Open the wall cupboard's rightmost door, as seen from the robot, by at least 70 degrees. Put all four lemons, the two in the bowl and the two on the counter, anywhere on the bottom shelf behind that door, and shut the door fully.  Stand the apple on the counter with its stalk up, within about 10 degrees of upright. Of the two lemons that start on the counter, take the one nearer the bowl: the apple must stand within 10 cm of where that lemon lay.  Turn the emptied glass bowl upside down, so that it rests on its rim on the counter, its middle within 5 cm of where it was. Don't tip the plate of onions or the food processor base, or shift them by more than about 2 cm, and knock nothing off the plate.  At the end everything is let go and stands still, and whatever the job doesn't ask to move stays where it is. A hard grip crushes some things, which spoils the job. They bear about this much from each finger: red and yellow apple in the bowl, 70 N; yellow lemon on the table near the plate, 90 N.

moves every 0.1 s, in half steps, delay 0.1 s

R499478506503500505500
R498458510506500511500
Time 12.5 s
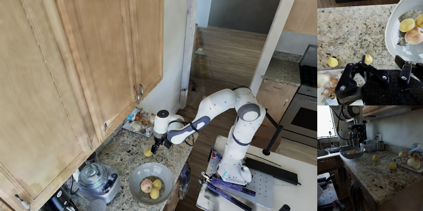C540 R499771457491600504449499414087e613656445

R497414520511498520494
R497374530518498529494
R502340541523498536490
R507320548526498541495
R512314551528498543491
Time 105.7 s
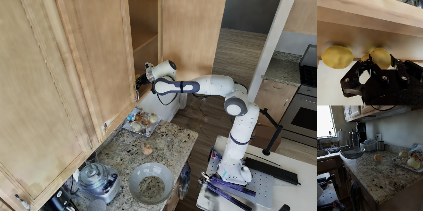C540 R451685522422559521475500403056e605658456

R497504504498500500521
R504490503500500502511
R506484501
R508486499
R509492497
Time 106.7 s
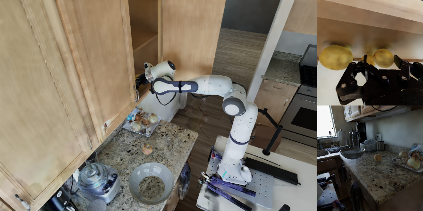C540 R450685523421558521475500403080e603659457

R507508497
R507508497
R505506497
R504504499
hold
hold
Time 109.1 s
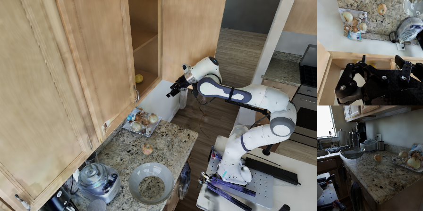C540 R518680497436574520471500404087e659667425

R699524481496510485500
R697524481496508487500
R695524482498506488500e594610456
R695522484498506488500e583612460
R695522484498504488500
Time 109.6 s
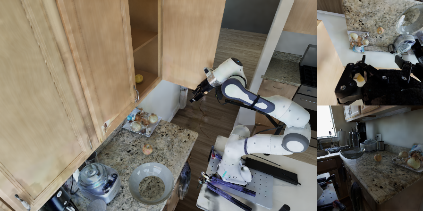C540 R554685490445581518468499405087e677685414

R693520498500500490500
R692520514499496492500
R674514562500482500500
R658510604501470508500
R631502644501456516500
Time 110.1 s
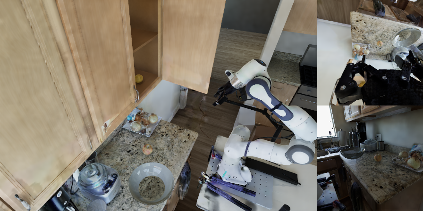C540 R588689489448584514474500403087e689703410

R611496669499448520500
R576488684499440522500
R552486695497436522500
R485484682495442519500
R429484665494450515500
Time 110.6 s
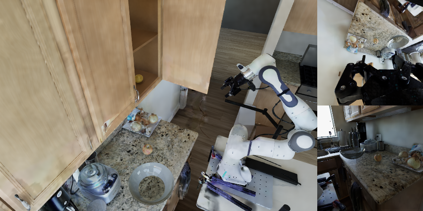C540 R606690514432573493511501401087e698707431

R383484635494462509500
R360484618495472507500
R350486606495478505500
R349488600495480507500
R351488596494482509500
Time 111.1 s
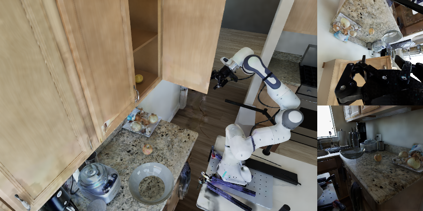C540 R585688531429564470539500408087e696701465

R353488596494482511500
R379490586495488507500
R401490577495492505500
R437492563
R466492551
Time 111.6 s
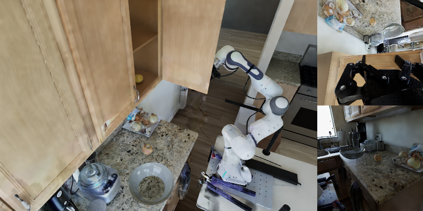C540 R562687540429555456553501415087e685697486

R483494544501508496500
R490498539501508494500
R490502537501508492500
R488504535501508492500
R487506528501506492500
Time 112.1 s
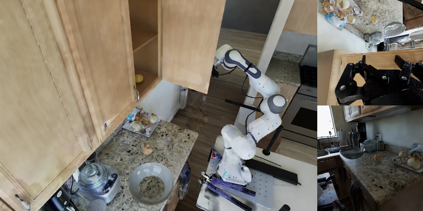C540 R561686543428555457552501414087e683696489

R487504520501504494500
R486502510
R491502505
R496500501
hold
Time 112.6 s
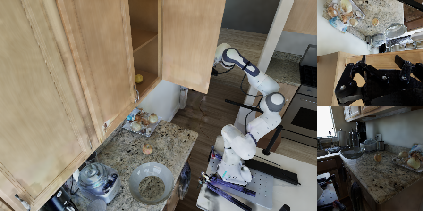C540 R560687546429558459550500413087e680692489

hold
hold
R503500496
R503500496
R501500494
R501500494
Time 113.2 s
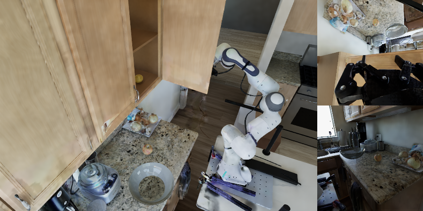C540 R560687546429558459550500413087e680692489

R501500494
R499500494
R497502493
R497502493
R497500495
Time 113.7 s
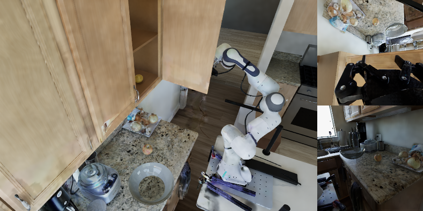C540 R560687546429557459550500413087e680693489

hold
hold
hold
R490500484500504498500
R483500469500506498500
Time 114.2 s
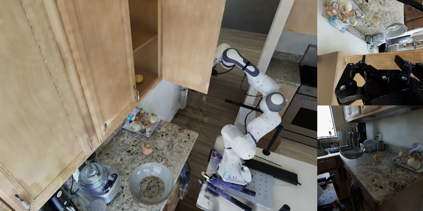C540 R559686545429557458551500414087e681693489

R470502449500512498500
R466504436498518498500
R452508418496532499500
R441512402496544499500
R422516392494552499500
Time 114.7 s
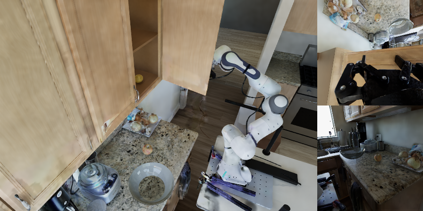C540 R552684537424555466542502409087e683692483

R410524391494556499500
R396528401494558499500
R388532415494558497500
R378534436494558497500
R373536456495560495500
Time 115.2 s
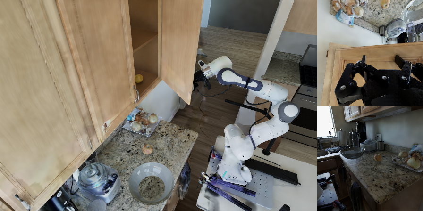C540 R533682518414551492511502401087e686686466

R374536480495558495500
R377534497497556493500
R382532514497552493500
R387528525497550493500
R393524536497548495500
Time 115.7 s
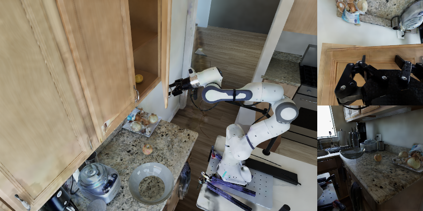C540 R510684509415549520477500403087e669669451

R396516542499544496500
R405510548498540498500
R411504551498536498500
R423500551500532498500
R434498548500528498500
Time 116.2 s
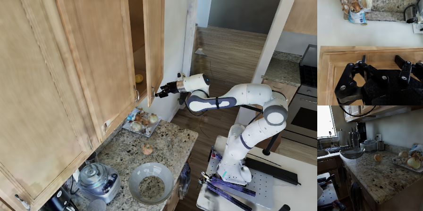C540 R496687511421550536458499409087e650660440

R446496544500522498500
R457494540500518498500
R466492537500514500500
R468492533500512500500
R477494529500510500500
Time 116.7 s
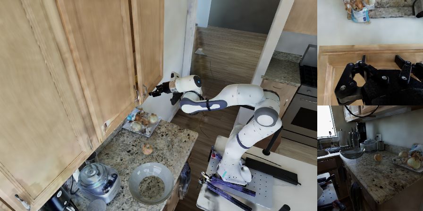C540 R488687515425550544449499414087e638657436

R482494525502508498500
R486494522502506498500
R491494521
R491494521
R491494521
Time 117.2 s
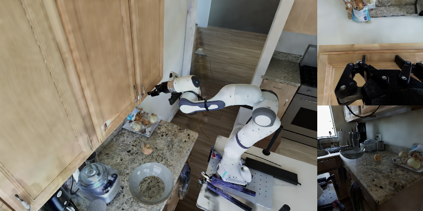C540 R487687516426550546447500415087e635657436

R491496519
R492498513
R495500507
R500500500
hold
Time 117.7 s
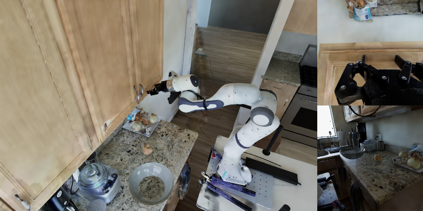C540 R486686518427549547446500416087e634657436

R502500498
hold
R505500497
R507500497
R507500497
R527504486
R544506477
R566518444499498496500
R585530412497498491500
R561546368493496481500
R532556335488494472500
R500560318487492466500
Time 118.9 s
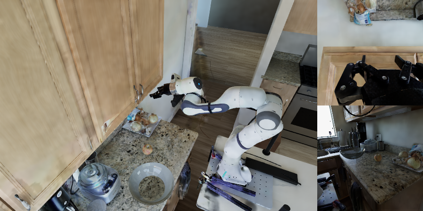C540 R491689508429553547446503416087e639658431

R480562319486492463500
R467558327484492463500
R458554331484492463500
R453562337480488460500
R449572338478486460500
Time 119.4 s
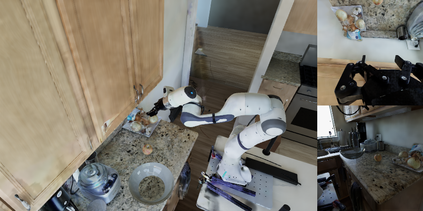C540 R485700473443572540452510413087e638659427

R455598351470480457495
R461620362465474454495
R480648394460468455489
R495666418456462457494
R514678452456458461488
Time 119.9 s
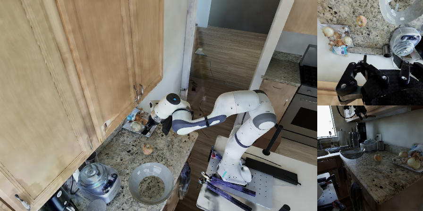C540 R478722451459589519465504407074e625657435

R530680476455456465493
R542680492457454467486
R549680498456454471490
R549678498457454475486
R549676496455456475493
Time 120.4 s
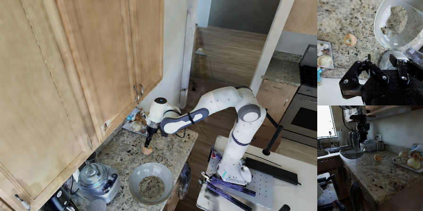C540 R482752453477597490484486402060e611657445

R543664485459458475490
R532652475461462476500
R518614462469468481500
R503580458474474484500
R496538463481482491500
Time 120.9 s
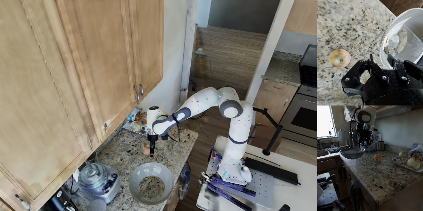C540 R489783454497595468500468405049e594662455

R497510469486488496500
R500492474492492501500
R506486475494492501500
R510486475494492501500
R512488474494492501500
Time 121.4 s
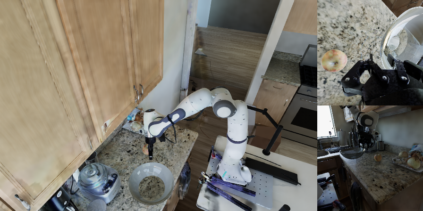C540 R487787452501593464503464407049e588665458

R511490480494496501500
R510490487
R511492498
R510496502
R510500504
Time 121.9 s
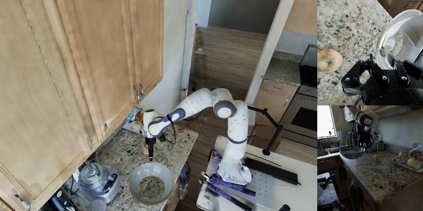C540 R487785449502592461505461408049e588664458

R508504501
R506504499
R502504498
hold
hold
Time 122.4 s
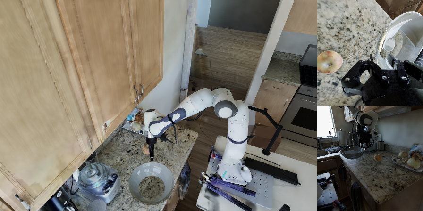C540 R489785449502592461505461408049e589664457

hold
R496500501
hold
hold
hold
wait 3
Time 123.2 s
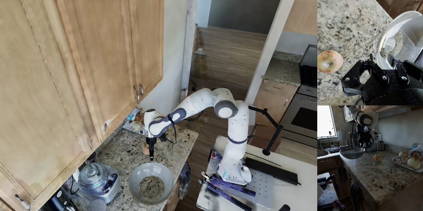C540 R488785450502592461505461408049e589664457

hold
R497516493
R496532489
R495554481
R494572475
R492576472
R492572472
R494558477
